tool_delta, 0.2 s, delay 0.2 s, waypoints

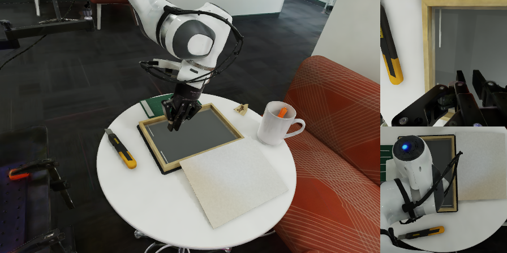R -6 493 539, -27 95 -17, 82 32 47, 18. Camera 551, 6 67 74, 100 -9 0

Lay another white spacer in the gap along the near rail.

R557517483496502501499
